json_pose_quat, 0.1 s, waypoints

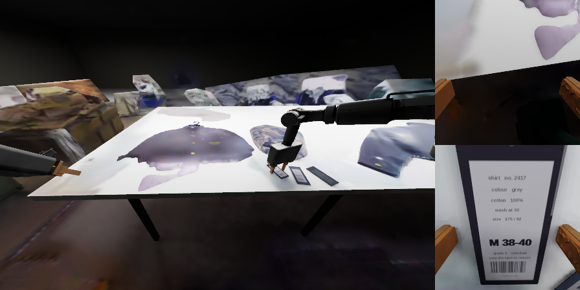R 629 -304 14, 0 0 -100, 35 -94 0, 65. L 460 469 158, 51 -26 -82, -15 -97 21, 72. Base. Camera 184 1 437, 85 -1 -53, -1 -100 1
{"right": {"position": [0.629, -0.304, 0.014], "rotation": [0.002, 0.984, 0.177, 0.000], "gripper": 0.065}, "left": {"position": [0.460, 0.469, 0.158], "rotation": [0.123, 0.953, -0.043, 0.272], "gripper": 0.072}, "base": [0.000, 0.000, 0.000]}

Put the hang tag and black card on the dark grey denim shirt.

{"right": {"rotation": [0.006, 0.984, 0.176, 0.006]}, "left": {"position": [0.461, 0.468, 0.159], "rotation": [0.123, 0.952, -0.045, 0.276]}}
